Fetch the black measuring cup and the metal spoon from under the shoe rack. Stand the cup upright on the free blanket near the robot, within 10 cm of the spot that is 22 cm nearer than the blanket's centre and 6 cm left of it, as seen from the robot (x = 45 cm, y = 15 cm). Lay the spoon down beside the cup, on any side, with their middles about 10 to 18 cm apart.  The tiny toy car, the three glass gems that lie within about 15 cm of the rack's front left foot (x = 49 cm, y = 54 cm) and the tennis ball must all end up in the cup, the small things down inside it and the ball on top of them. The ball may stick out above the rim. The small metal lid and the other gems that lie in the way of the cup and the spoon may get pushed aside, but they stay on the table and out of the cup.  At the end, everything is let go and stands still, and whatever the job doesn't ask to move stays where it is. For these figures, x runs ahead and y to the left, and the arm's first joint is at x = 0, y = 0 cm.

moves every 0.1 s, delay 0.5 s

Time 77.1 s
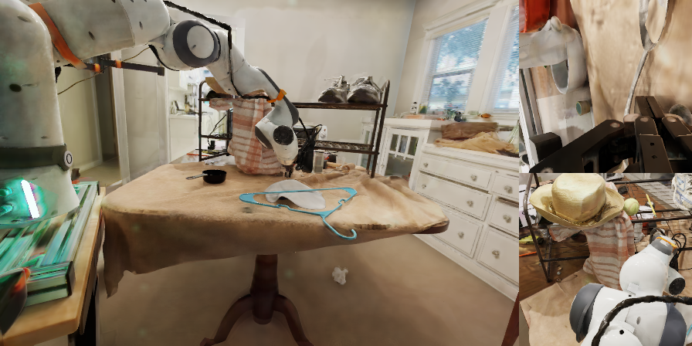C514 R548562521526551582484586452000e453462421

R505501498499503498510
R505501498499503498500
R505501499499503498500
R504500499499503498500
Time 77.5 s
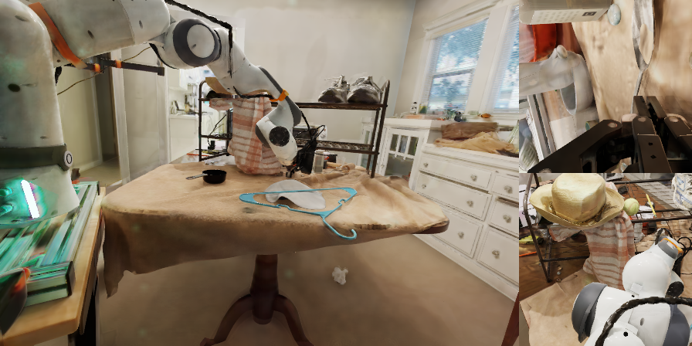C514 R550561519533549581478587456012e453461420

R503500500
R502501501
hold
R501502501
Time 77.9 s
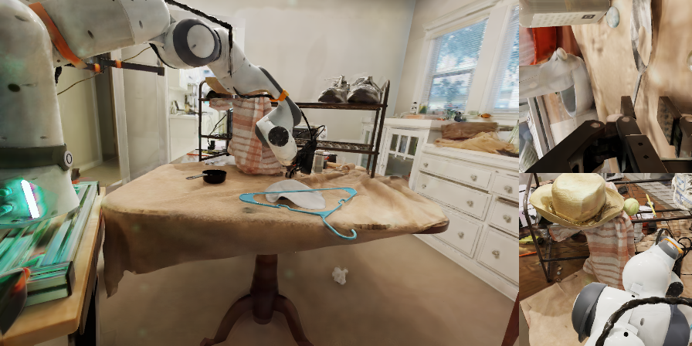C514 R551561519534549580478587456022e453461420

R501502501
R500502501
R500502501
R500502501
